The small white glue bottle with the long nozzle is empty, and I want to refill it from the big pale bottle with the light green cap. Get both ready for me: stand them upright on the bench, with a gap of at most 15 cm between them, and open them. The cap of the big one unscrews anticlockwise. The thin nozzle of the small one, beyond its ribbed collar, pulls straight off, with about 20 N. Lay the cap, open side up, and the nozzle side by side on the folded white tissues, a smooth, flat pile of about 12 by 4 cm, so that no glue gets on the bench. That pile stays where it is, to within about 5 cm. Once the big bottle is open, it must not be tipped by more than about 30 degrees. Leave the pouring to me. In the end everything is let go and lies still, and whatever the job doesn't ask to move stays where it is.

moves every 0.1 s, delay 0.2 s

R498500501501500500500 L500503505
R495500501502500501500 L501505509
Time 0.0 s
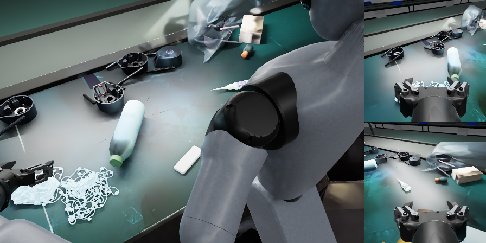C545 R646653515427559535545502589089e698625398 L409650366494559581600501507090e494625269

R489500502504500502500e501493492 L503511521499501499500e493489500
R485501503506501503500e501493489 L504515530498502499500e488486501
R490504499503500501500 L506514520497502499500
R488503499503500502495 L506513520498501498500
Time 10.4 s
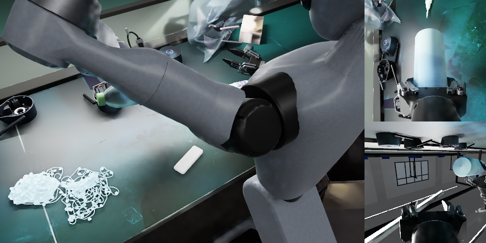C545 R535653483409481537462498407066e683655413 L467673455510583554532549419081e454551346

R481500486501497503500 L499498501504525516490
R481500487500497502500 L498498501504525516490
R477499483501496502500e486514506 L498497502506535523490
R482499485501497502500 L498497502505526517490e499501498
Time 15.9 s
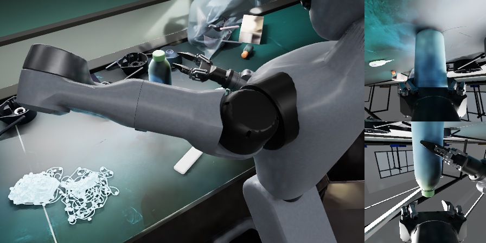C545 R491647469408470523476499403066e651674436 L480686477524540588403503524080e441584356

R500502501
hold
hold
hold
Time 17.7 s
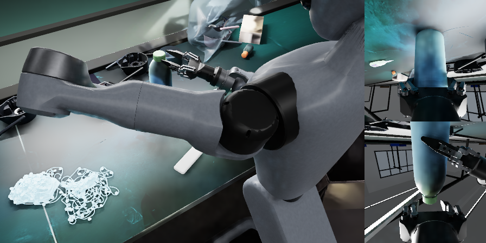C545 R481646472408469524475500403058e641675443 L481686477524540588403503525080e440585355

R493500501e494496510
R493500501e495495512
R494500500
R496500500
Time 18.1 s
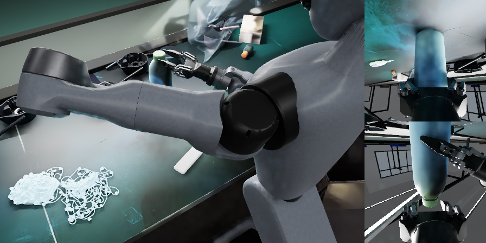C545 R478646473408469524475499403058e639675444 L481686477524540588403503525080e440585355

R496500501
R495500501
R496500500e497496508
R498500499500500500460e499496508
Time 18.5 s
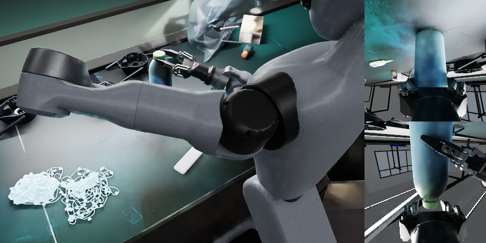C545 R477646473408469524475500403058e637674446 L481686477524540588403503525080e440585355

R499500499501500500460
R499500499500500500460
R500500499500500500460
R500500499500500500460
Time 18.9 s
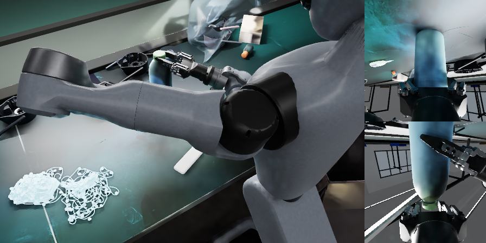C545 R476646473408469524475500403041e637673448 L481686477524540588403503525081e440585355

R500500500500500500460
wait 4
R500500499500498500490 L500500500500502500490
R500500499500497500490 L501500500500504500490
R500500500500493500490 L501499500500508500490
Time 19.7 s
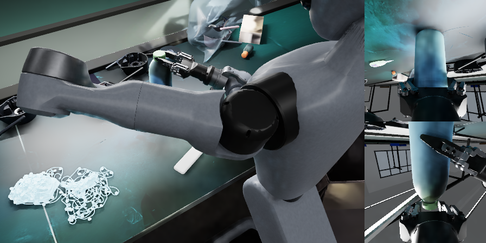C545 R476646473408469523476500403041e637673448 L481686477524540588403503525080e440585355

R499500499500489500490 L501499500500512500490
R500500499501486500490 L501499500500516501490e499506498
R500500500501484500490 L501499500501518501490e499508501
R500500501501483499490 L500499501501518500490
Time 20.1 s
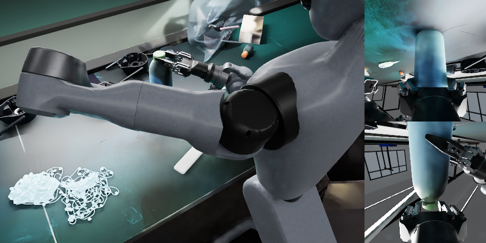C545 R476646472406469512488499401041e637670452 L482686476537540584408504538081e440586355

R500500502500483499490 L499500501500518500490
R500500503500484500490 L498500501500517501490
R500500503501484500490 L497500501500517501490
R499500503501484500490 L497500501500517500490e501516517
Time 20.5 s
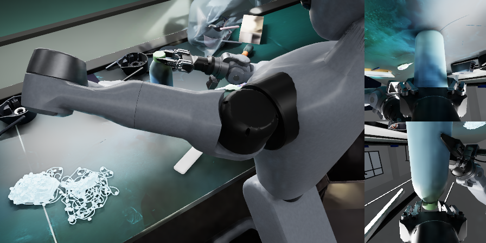C545 R476646470406469487514499401041e635665459 L483686475559540570422504563081e440588359

R499499504500484500490 L496500502501517501490e502519518
R500499503500484500490 L495501502501514501490
R500498504500484500490 L496500503500512500490
R499497504500486499490 L496500502500508500490
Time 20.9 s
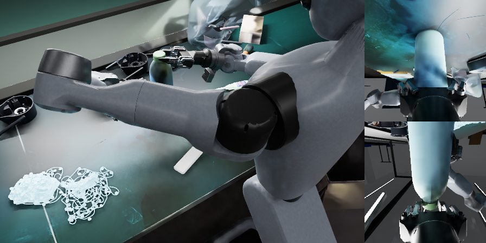C545 R477646469412469463539500408041e627661465 L484686474575540552441504581081e441593367

R499498503501489499490 L494500504501504501490
R500498502500492500490 L496500502e499511497
R500499503500495500490 L497500502e497511493
L498499501
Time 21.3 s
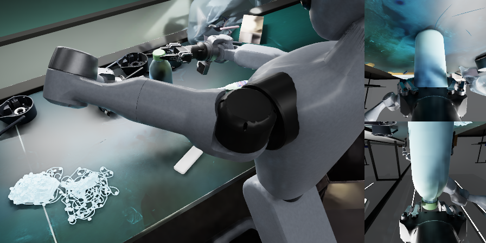C545 R477645469420470448555500416041e618658470 L484686474581540544451503587081e443596373

L498500500
L498500500
hold
hold
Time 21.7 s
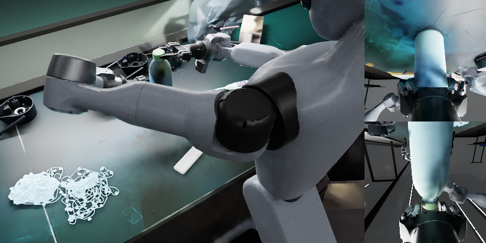C545 R477645470423470444559500419041e615657471 L484686475580540544451503587081e442598371

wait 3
R501498500
R500496500
R500491499 L501500500
R500487498
R503486489498499498490 Le498507495
R505487480497498495490 Le498508494
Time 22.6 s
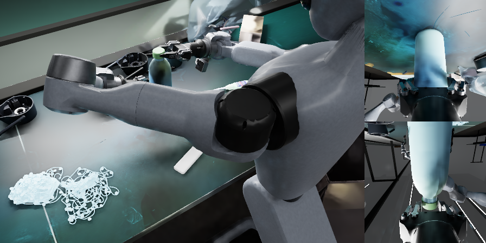C545 R477643470422470444558499419041e616656471 L483686474580540544451503587081e442599371

R508492469496497492490 L502499500500500499514
R509496463496496490490 L502500499499500500510
R509499464496495492490 L501500500500500500508
R509498465496496492490 L500502499
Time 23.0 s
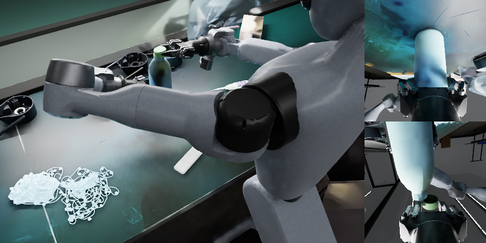C545 R479639462421475444560489420041e622655472 L483686475580540544450503587084e441600370

R509501464495496490490 L500503498
R511500461495495490490 L499502499
R507500474497497495490
R507499475497497495490 L499500499
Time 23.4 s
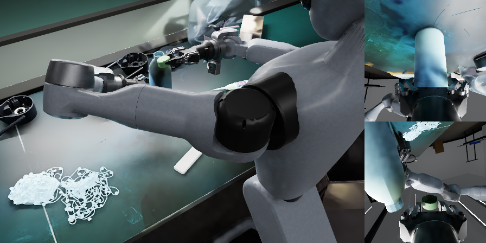C545 R483639449421482441561475425041e629654471 L483686475580540544451503587089e441600369

R508501469496497491490 L497499498e499505495
R510500461495496490490 L496498498e499505494
R507500474497497494490 L498498499
R507500475497497494490 L494496496
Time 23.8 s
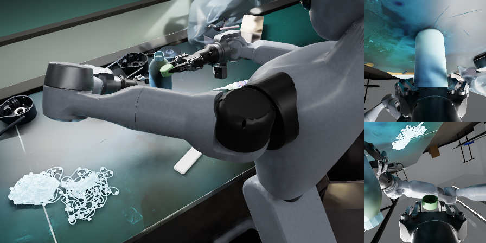C545 R485639440422487439561466428041e633654471 L483686474580540544451503587089e441601368

R508501470496497491490 L489494493
R508500472497497494490 L489495495
R505500481498498496490 L486492494
R504501486498498496490 L481488489
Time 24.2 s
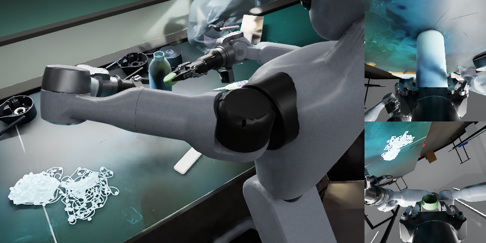C545 R488640428423493437559455433041e635653470 L481684472580540544451503587089e441601366

R503500490490498490490 L475486489
R501500496483498484490 L475486489
R500500499472498475490 L479488491
R499499500463498467490 L482490492
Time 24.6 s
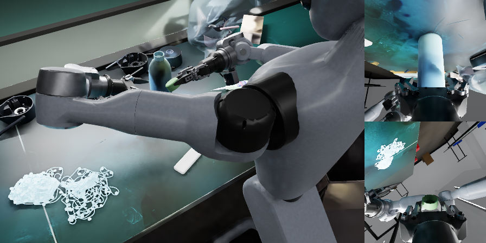C545 R490640422424495435556443439041e636654469 L474681468580540544451504587089e440600362

R500501498462497465490e501484512 L488493495
R501501498461496464490e502470521 L492495497
R501504499458496460490e501467522 L497497499
R501505499454496457490e500471518 L498498500
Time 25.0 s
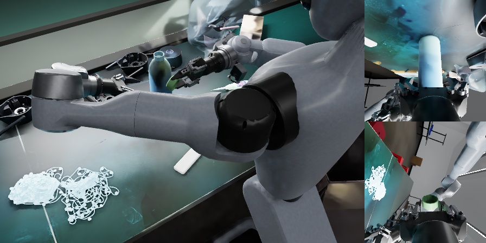C545 R490637422424495435520403485041e636653470 L467677464580540544451503587089e439599359

R502505498451495454490e499476514 L499498501
R503505497449494452490e498483510 L500498501
R504504496455494458490e498490506 Le500505498
R505502495463494466490 Le500505498
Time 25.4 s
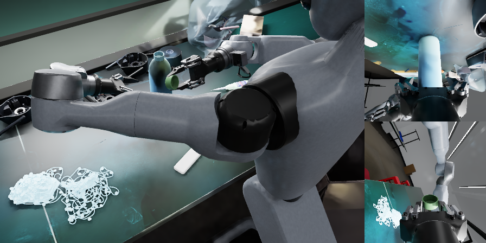C545 R489637423424496435474410536041e636644476 L466677464580540544450503587089e439599359

R504507495480497480490
R502514496496499493490
R504523491498499493490
R505532488497499490490
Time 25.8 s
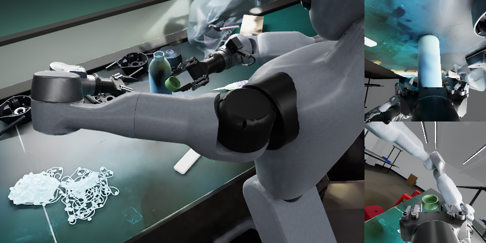C545 R489639423426498433444446563041e636642477 L466676464580540544450503587089e439600358

R505526489498499492490e503511493
R504526490498499492490e502513492
R504529488497500491490
R505534487497499489490
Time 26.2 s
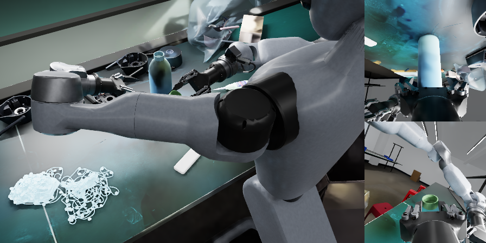C545 R491650420426505432438456564041e637644476 L466676464580540544450503587089e439600358

R504523490498499493490
R503522491498499493490
R504531490497499490490
R505535487496499489490e499515491
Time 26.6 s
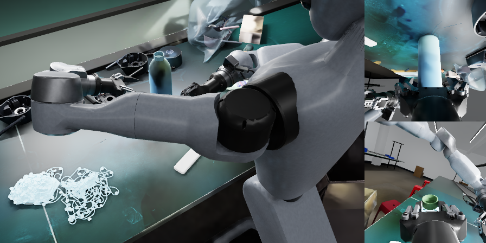C545 R492661416428512432433466566041e637647474 L466676464580540544450503587089e439600358

R504524491498500493490e500513491
R503522492498500493490
R503528491497500491490
R505535487497499489490
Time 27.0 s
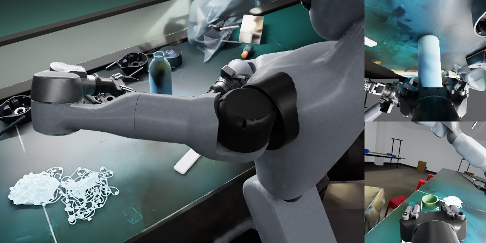C545 R493673413430518431429477566041e636650472 L466676464580540544450503587089e439600358

R504524490498499493490
R503522491498499494490e498512492
R504530490497500492490e497515489
R503533488497500491490
